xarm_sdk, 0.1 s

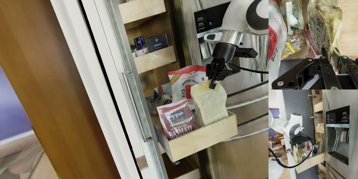R 353 59 178, 30 41 -86, -80 60 1, 13. Camera 87 691 447, 74 -61 -29, -68 -68 -28
arm.set_servo_cartesian([352.5, 59.1, 177.5, 179.5, 30.6, -126.8])
arm.set_gripper_position(129)

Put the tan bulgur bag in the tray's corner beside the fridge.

arm.set_servo_cartesian([355.2, 59.2, 144.3, 180.1, 31.2, -126.6])
arm.set_gripper_position(2)
